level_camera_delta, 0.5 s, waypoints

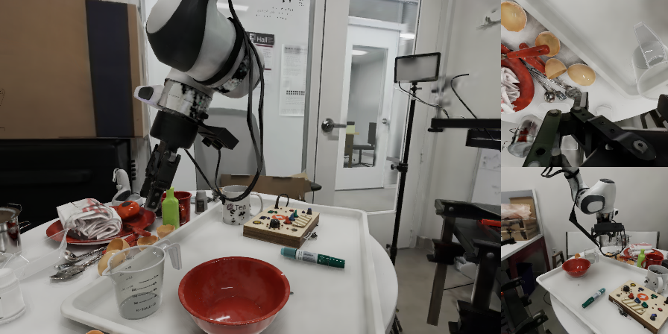R -183 155 476, -33 93 -17, 43 -1 -90, 78. Camera 306, 0 18 98, 100 -2 0

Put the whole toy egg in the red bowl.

R436514517504552493501
